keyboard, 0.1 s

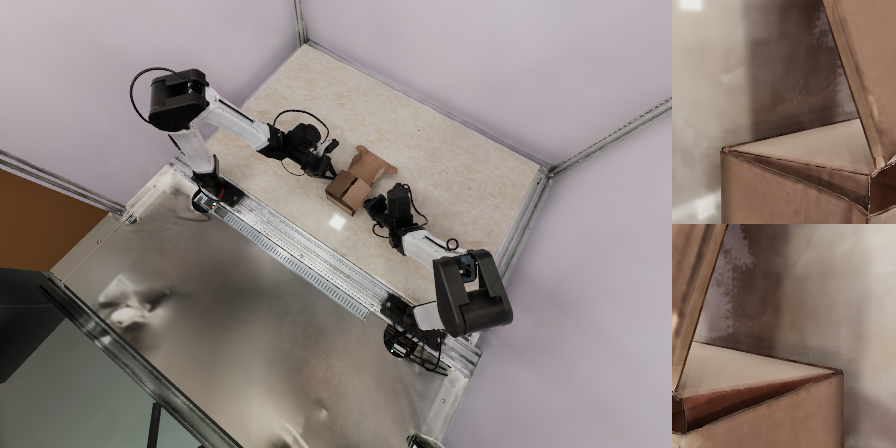R 109 774 316, -38 64 66, 53 74 -41, 0. L -6 769 409, 73 66 -18, 56 -73 -40, 0. Camera 819, 0 96 30, 100 0 0

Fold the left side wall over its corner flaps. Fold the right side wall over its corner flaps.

R> d5 r3 s3 L> a4 r1 w6
